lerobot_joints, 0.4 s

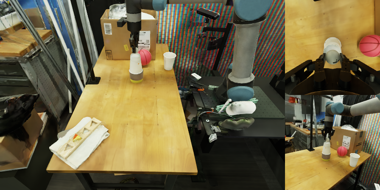R joints -197 -75 80 -94 -90 -7, 612 -48 223, 0 0 -100, -17 -99 0, 37. Camera 530 811 627, 4 -75 -66, -100 -4 0
{"j1.pos": -197.2, "j2.pos": -75.2, "j3.pos": 79.7, "j4.pos": -94.4, "j5.pos": -89.8, "j6.pos": -7.3, "grip.pos": 44}

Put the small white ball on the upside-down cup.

{"j1.pos": -197.1, "j2.pos": -75.2, "j3.pos": 80.5, "j4.pos": -95.3, "j5.pos": -89.8, "j6.pos": -7.2, "grip.pos": 43}
